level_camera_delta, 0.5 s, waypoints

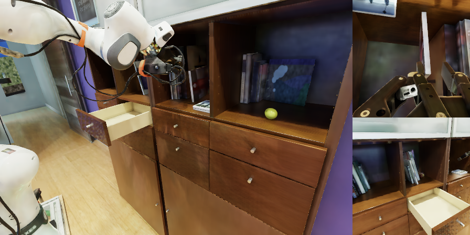R 6 84 758, 49 59 65, -82 6 57, 31. Camera 252, -3 36 93, 100 7 0

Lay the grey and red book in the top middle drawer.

R542549571498501497499
